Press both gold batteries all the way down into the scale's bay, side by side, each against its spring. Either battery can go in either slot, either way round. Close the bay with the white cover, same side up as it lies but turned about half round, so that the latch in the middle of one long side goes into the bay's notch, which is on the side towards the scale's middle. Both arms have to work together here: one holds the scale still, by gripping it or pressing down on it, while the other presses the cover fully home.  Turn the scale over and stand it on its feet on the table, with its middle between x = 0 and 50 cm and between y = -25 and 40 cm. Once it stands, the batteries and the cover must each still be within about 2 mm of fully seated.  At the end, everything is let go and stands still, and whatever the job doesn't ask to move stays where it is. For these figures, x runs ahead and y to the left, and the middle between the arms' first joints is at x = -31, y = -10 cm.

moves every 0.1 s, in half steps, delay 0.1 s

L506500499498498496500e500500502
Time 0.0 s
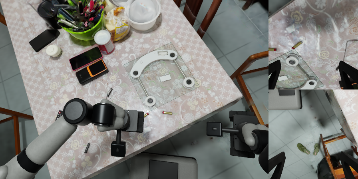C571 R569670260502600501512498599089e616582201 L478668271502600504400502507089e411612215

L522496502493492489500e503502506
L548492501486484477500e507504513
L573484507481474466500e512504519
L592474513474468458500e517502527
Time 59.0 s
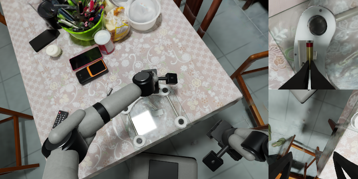C571 R560674256500600499430501571066e603562208 L502699313511599501504501400002e449612249

L507512493
L507510491
L505508491
L505508491
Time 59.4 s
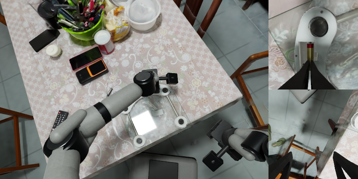C571 R560674256500600499430501571066e603562208 L502699314511599501504501400003e450612249

L505510491
L505508491
L505508491
L505508491
L505512491
L507514491
L507514491
L505512493
L503512494
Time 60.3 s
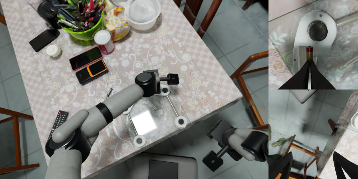C571 R560674256500600499430501571066e603562208 L503700313511599501504501400003e451613249

L503512494
L501510492
L501510490
L501508492
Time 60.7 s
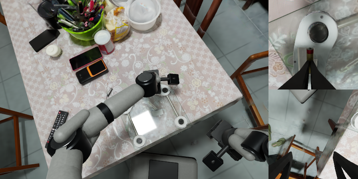C571 R560674256500600499430501571066e603562208 L504701313511599502504501400003e451614249

L501508490
L501508492
L501508492
L501510490
L501508492
L501508492
L501510490
L498502496
L496494500
L496478498
L498462500
L481442486498502500528
L466426477498502500528
L466450485498500502517
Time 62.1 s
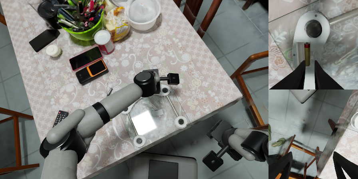C571 R560674256500600499430501571066e603562208 L503694311512599501503500400021e448610249

L476480496
L495498494
L499502492
L499500494
